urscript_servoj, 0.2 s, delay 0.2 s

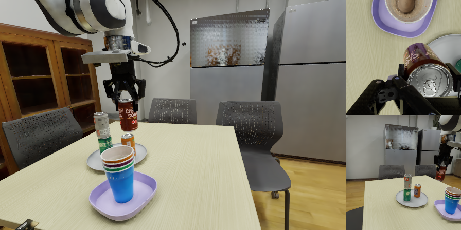R joints -10 -4 6 -135 1 132 -5, 498 -36 265, 2 1 -100, 3 100 1, 59. Camera 1 -317 384, 94 23 -26, 23 -97 -4
servoj([-0.1799, -0.0682, 0.1022, -2.3496, 0.0159, 2.3050, -0.0885])
rq_move(82)

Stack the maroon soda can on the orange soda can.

servoj([-0.0894, 0.3186, 0.1504, -1.9708, -0.0638, 2.2796, -0.0477])
rq_move(201)
